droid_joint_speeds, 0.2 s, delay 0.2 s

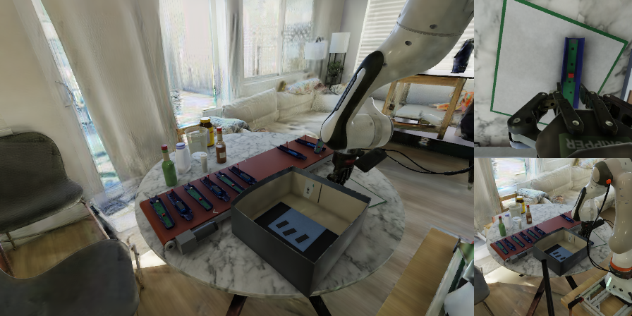R joints 0 17 -20 -145 18 161 -36, 423 -172 20, 0 0 -100, -1 100 0, 35. Camera 118 510 510, 71 -53 -46, -60 -80 -3

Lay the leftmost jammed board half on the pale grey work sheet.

[0.03, -0.05, -0.04, 0.00, -0.06, -0.05, 0.04, 0.41]
